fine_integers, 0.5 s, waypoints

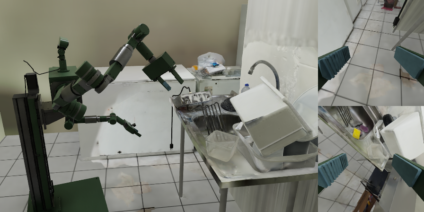R 561 -526 343, 62 -23 -75, 36 -77 53, 86. L 630 405 -343, 74 1 -68, 3 -100 1, 86. Base. Head 0 17. Camera 53 -1706 703, 32 88 -34, 94 -34 0
56058,-52591,34315,24936,7413,7869,8596,62994,40534,-34335,-28725,-423,-12624,8593,0,0,0,2,2987

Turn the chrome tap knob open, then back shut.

56058,-52582,34331,24935,7414,7875,8590,62992,40548,-34346,-28718,-421,-12613,8593,1938,-1458,257,0,2983
